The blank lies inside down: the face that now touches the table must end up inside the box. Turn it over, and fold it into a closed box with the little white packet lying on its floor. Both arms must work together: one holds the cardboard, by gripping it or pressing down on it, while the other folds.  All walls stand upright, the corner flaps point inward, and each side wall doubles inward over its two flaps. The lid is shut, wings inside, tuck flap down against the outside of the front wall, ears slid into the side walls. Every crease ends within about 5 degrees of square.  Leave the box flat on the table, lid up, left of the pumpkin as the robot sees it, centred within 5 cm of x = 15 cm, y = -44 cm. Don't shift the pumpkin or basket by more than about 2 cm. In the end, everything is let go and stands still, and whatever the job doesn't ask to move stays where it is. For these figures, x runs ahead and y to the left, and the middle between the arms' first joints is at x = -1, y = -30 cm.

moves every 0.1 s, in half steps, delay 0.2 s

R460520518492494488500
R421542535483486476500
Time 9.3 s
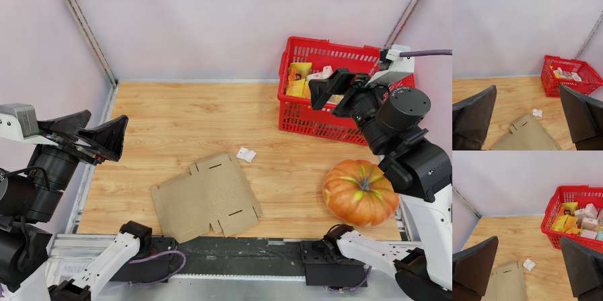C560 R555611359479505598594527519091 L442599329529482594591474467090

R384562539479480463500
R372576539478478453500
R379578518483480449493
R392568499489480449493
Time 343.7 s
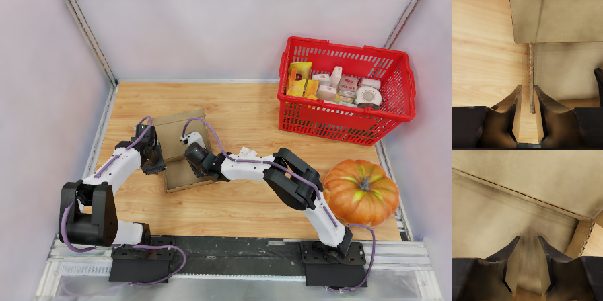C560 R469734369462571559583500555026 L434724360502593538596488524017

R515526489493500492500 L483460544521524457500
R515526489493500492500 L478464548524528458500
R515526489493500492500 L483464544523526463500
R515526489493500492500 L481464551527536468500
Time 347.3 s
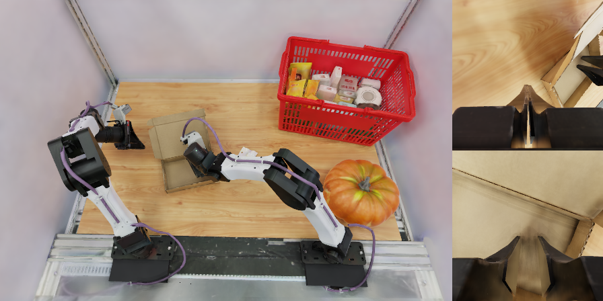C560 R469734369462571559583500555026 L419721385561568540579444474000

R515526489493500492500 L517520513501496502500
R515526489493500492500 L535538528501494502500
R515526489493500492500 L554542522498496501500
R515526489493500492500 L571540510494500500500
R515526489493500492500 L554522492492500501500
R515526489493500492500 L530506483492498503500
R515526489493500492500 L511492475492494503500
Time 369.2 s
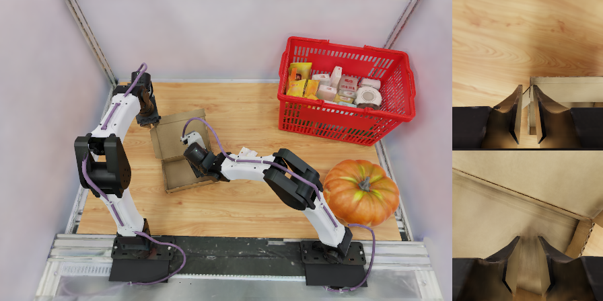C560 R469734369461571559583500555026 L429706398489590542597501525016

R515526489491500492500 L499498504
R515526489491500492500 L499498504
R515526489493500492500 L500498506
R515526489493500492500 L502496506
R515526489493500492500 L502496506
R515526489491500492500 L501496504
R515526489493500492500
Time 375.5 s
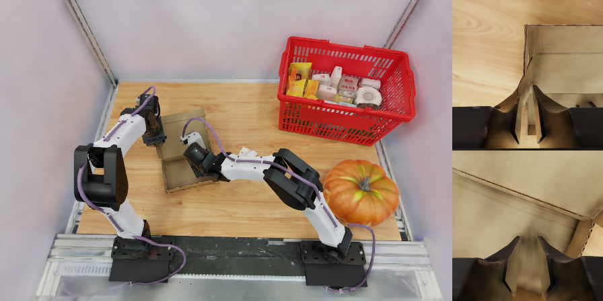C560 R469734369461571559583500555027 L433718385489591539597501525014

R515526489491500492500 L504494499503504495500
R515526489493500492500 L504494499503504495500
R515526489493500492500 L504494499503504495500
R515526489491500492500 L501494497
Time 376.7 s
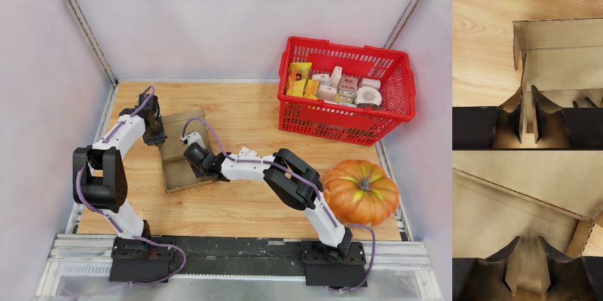C560 R469734369461571559583500555027 L435717385493591541598498522010

R515526489493500492500 L496502501
R515526489491500492500
R515526489491500492500
R515526489493500492500
R515526489493500492500
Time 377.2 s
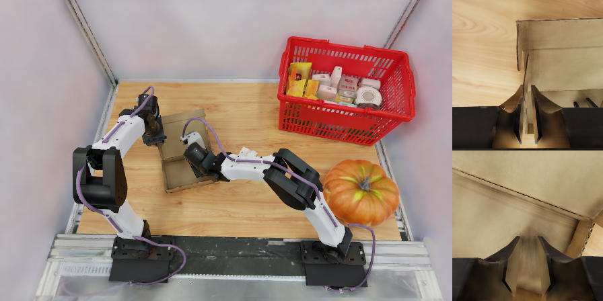C560 R469734369461571559583500555027 L434717385493591541597498522010

R515526489491500492500 L501502502498496507500
R515526489491500492500 L501504502496490512500
R515526489493500492500 L501504502498490511500
R515526489491500492500 L499504503497490509500
R515526489491500492500 L503502501496494508495
R515526489493500492500 L503502501497494505495
R515526489493500492500 L503502501497496505495
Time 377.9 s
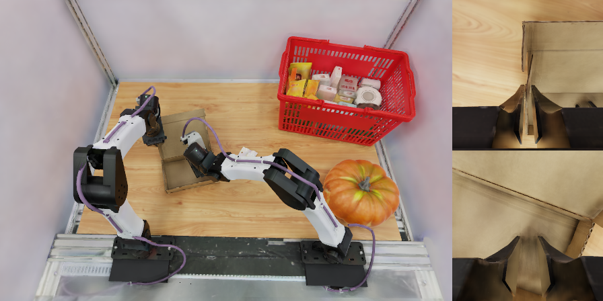C560 R469734369461571559583500555027 L433717385489591541597501525008

R515526489493500492500 L496502501497494505500
R515526489493500492500 L496502501496494506500
R515526489493500492500 L496502501497494503500
R515526489493500492500 L496502501
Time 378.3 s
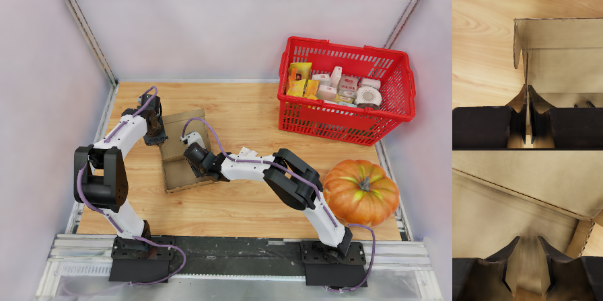C560 R469734369461571559583500555027 L434717385488591540597502525002

R515526489493500492500 L496502499
R515526489491500492500
R515526489493500492500 L496502499501498502514
R515526489493500492500 L496500499501498502514
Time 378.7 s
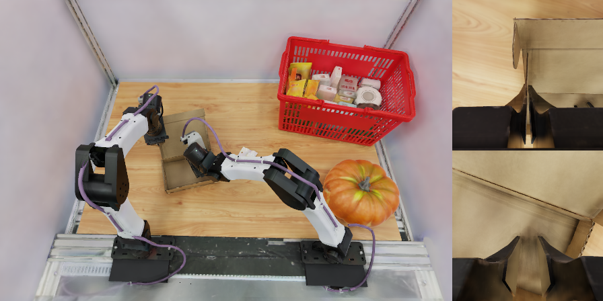C560 R469734369461571559583500555027 L434717385487591539597503526002

R515526489493500492500 L497500499500500500512
R515526489493500492500
R515526489493500492500 L506502500
R515526489493500492500 L508502499499506496500
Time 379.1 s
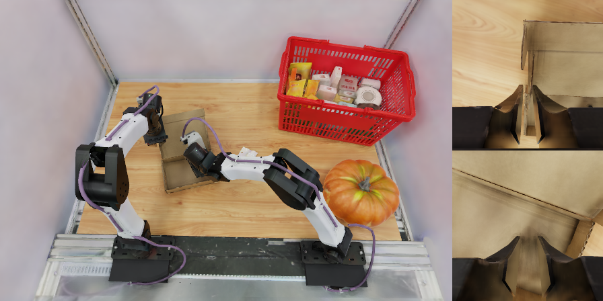C560 R469734369461571559583500555027 L433717385484591539596505528014

R515526489493500492500 L508502499499506496500
R515526489491500492500 L508500499
R515526489493500492500 L506502500
R515526489493500492500 L504500499
R515526489493500492500
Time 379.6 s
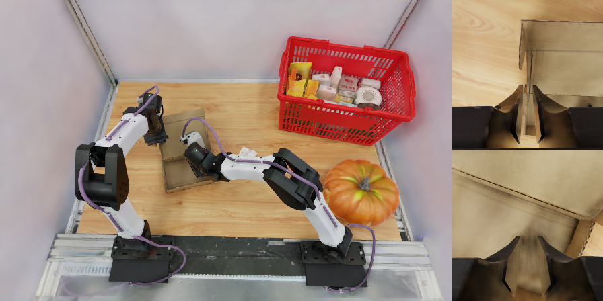C560 R469734369461571559583500555027 L434717385486591539596503528014

R515526489493500492500
R515526489493500492500
R515526489491500492500
R515526489493500492500
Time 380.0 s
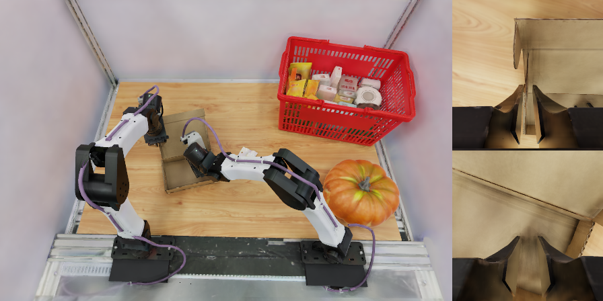C560 R469734369461571559583500555027 L434718385487591539597503526014

R515526489493500492500
R515526489493500492500
R515526489493500492500
R515526489493500492500
R515526489491500492500
R526532483489500487500 L504486482498500501500
R535538478485500482500 L511470465496504499500
R531506479488500483500 L511456463500508494500
R527472480489500485500 L508440468506512492500
R527450480489500487507 L509438484516524486500
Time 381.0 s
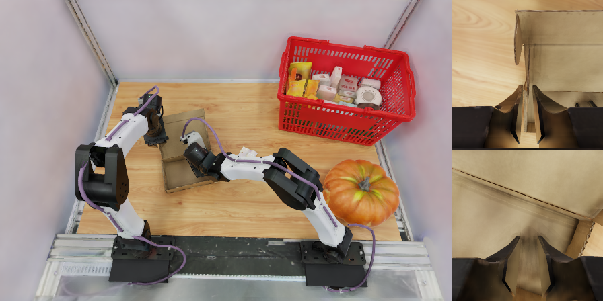C560 R469734369461571559583500555027 L434717382487592536597503525014

R526432483490498489507 L507446496520532485500
R523414486493494492509 L499468498525544485500
R520396491494490496505 L492482503528552484500
R524386502497482499509 L485488507535560484500
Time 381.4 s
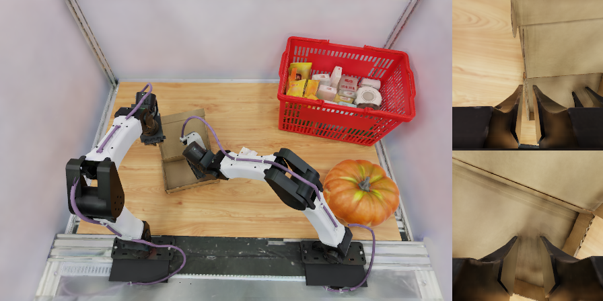C560 R472734366466578553582498557034 L435708381497590544599496514014

R527378516501478502507 L482484515540566482500
R539372535502474506511 L476482523547570482496
R555368551504474507507 L473480526551572483500
R573374560504472505512 L480482528553574482495
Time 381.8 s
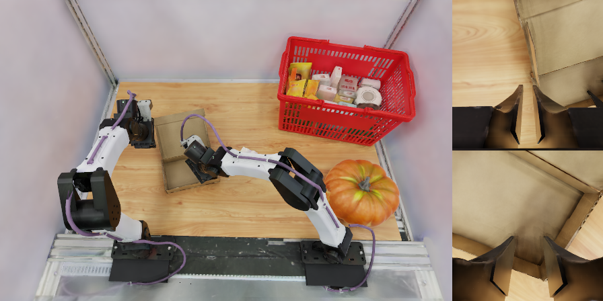C560 R477732361468585541575497566044 L429709379516584552599488490014

R586384560504472505508 L486482528555574481500
R587400553503470503513 L499492530555576481500
R587416546503470501508 L508506529551576481500
R585432539504472499512 L514518529548574480500
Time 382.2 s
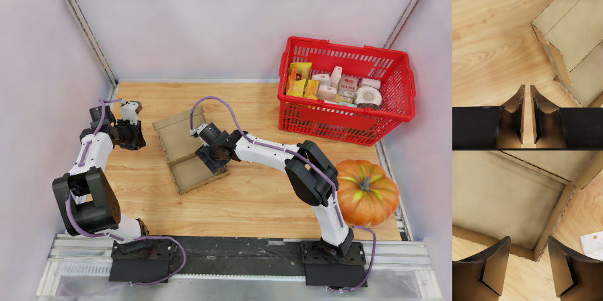C560 R490725369465588533568499573058 L422708382537571560591485461008

R584442535504472499507 L517516530547572478500
R580448532504474501511 L513504540547564478500
R577450533507476502506 L510494547547560478500
R568452534508480504509 L515488544544552479500
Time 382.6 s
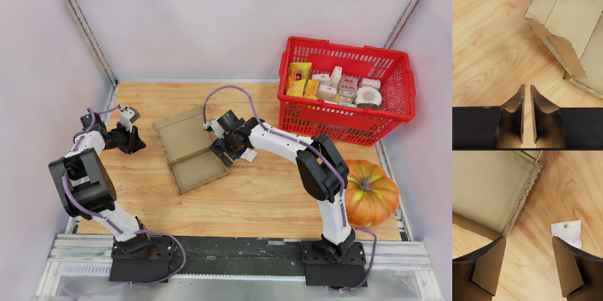C560 R503726373467591524559501580070 L421717385561558554574485434008

R561452532509482503505 L520490540537546479500
R550452530510488505507 L530490528531540479500
R544454530510492505500 L537488523526534478500
R529450524513494506500 L541490520521528480493
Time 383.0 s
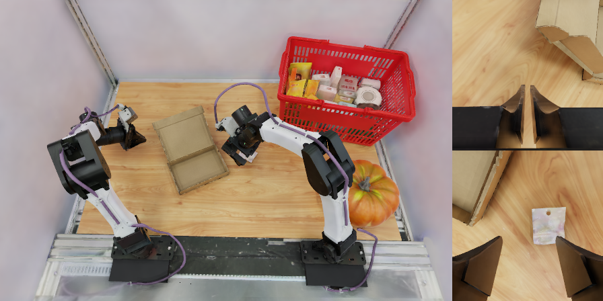C560 R513728376468593518553502585080 L420719393574547548557494418008

R516446522513496508500 L540490518517524482493
R506444519513498508500 L536484513511516484500
R502440518513498508500 L532480508508512485500
R501440521515500508500 L527478499505508484500
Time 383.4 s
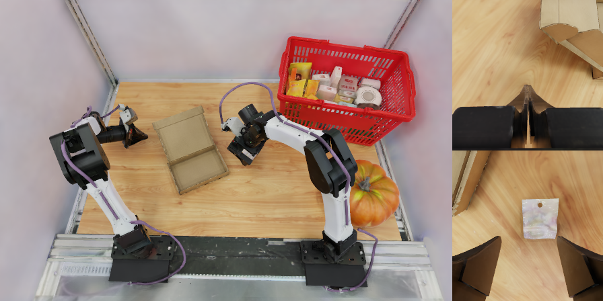C560 R517729377468594516551503586082 L421721397580541543548499412000

R501440521515500508500 L523476499503506484500
R501442521515502508500 L523478499503504484500
R501448521513502508500 L521480499501504485500
R499464515510502505500 L519482500502502487500
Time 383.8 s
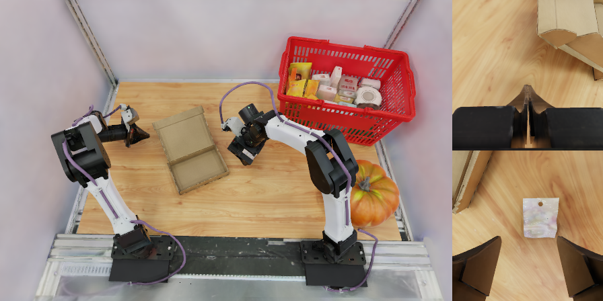C560 R517726377467593517551502586082 L423721397582540542546500411000

R499486509 L515486499501502491500
R496500506 L511492501
R495504504 L504496499
R495504504
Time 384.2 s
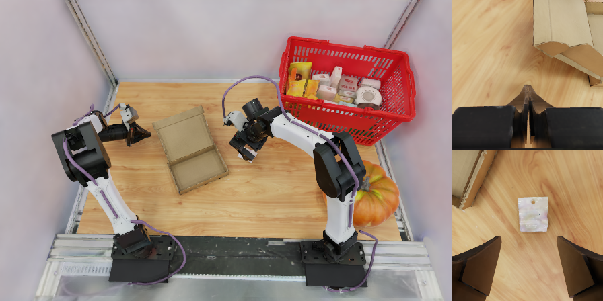C560 R518721379465591521551500586082 L425719397584535541545498411000

R497504503
R499504504
R499506504
R499506503
R501506502
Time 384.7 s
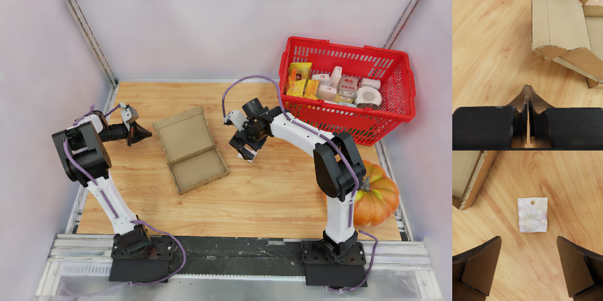C560 R517721379465591522551499586082 L425718397584534541544498410000

R500508500
R501506502
R503528508496498495495
R504546513492494490495
R506544513492494490495
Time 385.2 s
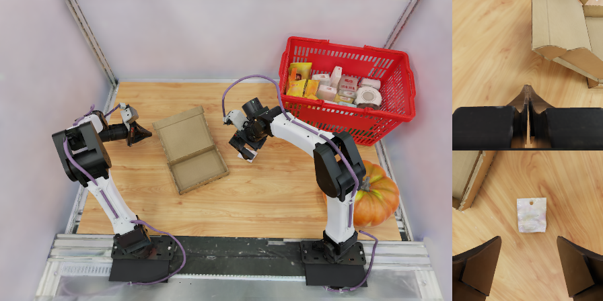C560 R517721379465591522552499586081 L425718397584534541544498410000

R504544507496494493495
R506534500496498495495
R503528501499498498495
R503530501499500498495
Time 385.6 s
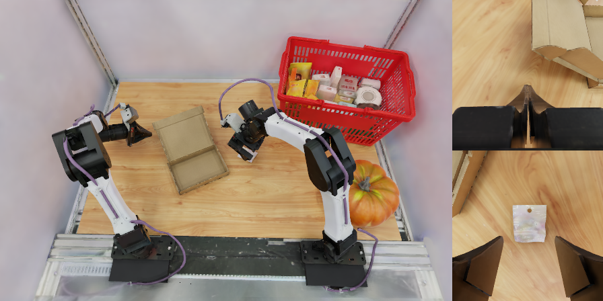C560 R517728381468593519550499587074 L425718397584534541544498410000

R504532499497498499495
R503530495497498499495
R504532492497498499495
R505532490
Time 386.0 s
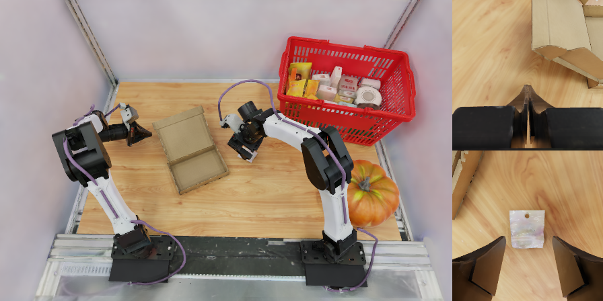C560 R516731383468593520549499587068 L425718397584534541544498410000

R507534489
R508534487495500497500
R508530485494500496500
R509526484494500496500
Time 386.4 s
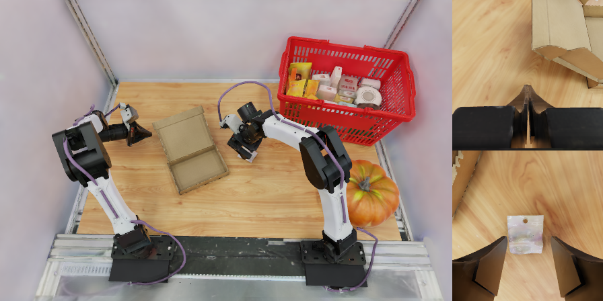C560 R515733384467592521549498587065 L425718397584534541544498410000

R509522484494500496495
R509518484495500497495
R509518484495500497495
R509518484495500497495
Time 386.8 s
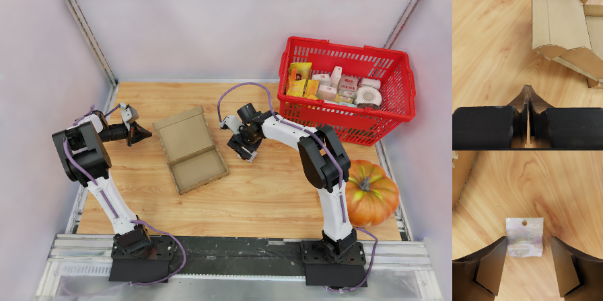C560 R515734384467592521550498587061 L425719397584535541545498410000

R509516484495500497495
R507510489496500499495
R503504495497500499495
R503502495497500499495
